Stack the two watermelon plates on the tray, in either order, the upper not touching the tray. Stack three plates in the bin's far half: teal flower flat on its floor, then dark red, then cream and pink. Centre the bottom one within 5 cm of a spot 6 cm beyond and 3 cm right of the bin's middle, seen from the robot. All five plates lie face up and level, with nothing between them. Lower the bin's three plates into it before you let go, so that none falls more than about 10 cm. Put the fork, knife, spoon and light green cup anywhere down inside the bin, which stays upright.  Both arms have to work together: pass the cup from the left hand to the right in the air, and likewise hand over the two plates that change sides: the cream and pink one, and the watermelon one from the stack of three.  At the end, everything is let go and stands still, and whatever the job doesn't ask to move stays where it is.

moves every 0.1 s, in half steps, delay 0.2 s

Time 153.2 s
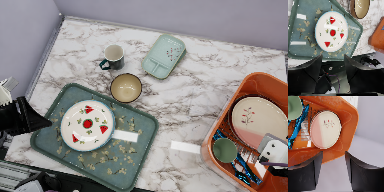C569 R593627268491572568524435572059 L421645284547576545585447503060

L478504495492494518500
L479504497493494516500
L481504496495496513500
L485506497496496509500
L491506498497498507500
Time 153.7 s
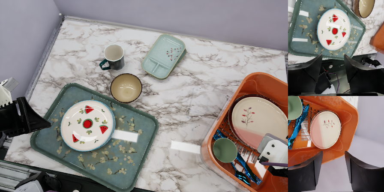C569 R593627268491572568524435572059 L420645283542580543587450506060

L494504499
hold
hold
hold
hold
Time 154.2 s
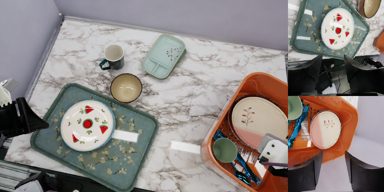C569 R593627268491572568524435572059 L418646282538582542588454508060

hold
hold
hold
hold
hold
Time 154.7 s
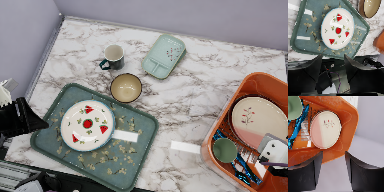C569 R593627268491572568524435572059 L418646282538582542588454509060

hold
hold
hold
hold
hold
